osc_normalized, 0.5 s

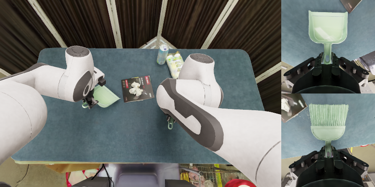R 382 -144 158, -35 9 -93, -23 -97 -1, 21. L 446 261 126, -23 17 -96, -59 -81 0, 29. Camera 228 -4 838, 37 1 -93, 4 -100 0

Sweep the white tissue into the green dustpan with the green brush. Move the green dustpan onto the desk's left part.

[0.027, 0.296, -0.021, -0.018, -0.041, 0.090, 1.00, -0.243, 0.209, -0.148, -0.115, -0.242, 0.497, 1.00]
